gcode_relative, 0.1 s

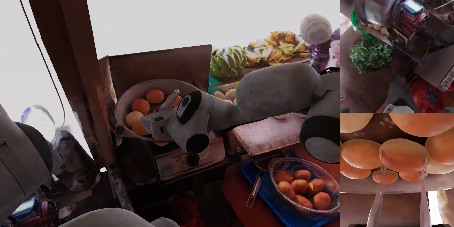R 553 141 264, 93 17 -33, -18 98 0, 49. L 154 512 408, 0 -1 -100, 75 -66 0, 78. Camera -242 279 983, 72 -15 -67, -20 -98 0

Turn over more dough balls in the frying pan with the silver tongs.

T1 G91 G1 X-2.4 Y-1.4 Z-6.3 A0.3 B-1.6 C-0.1 S48.0
